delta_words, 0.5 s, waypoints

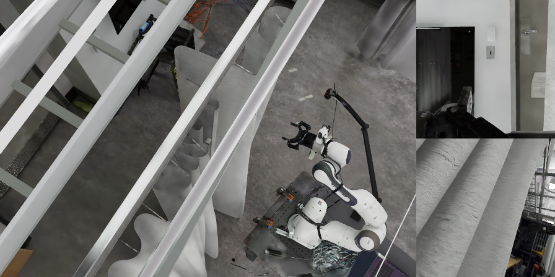R 402 2257 683, -80 34 50, -53 0 -85, 88. Camera 2854, 0 96 27, 100 0 0

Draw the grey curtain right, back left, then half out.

R down 3 away 1 tipaway 0 open 1
